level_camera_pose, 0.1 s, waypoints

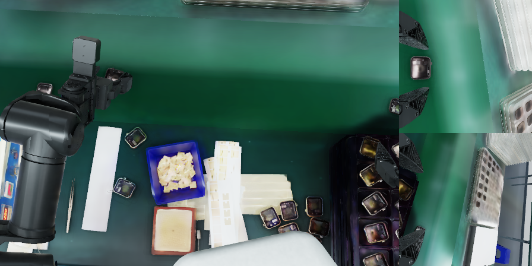R 391 876 217, -18 55 81, 97 -4 24, 92. L -210 1047 417, 15 76 63, 98 0 -22, 64. Camera 1089, 0 97 25, 100 0 0
R598719304482555581597496524092 L448762354515576563598500478064

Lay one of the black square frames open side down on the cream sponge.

L448763355515576563597500478064
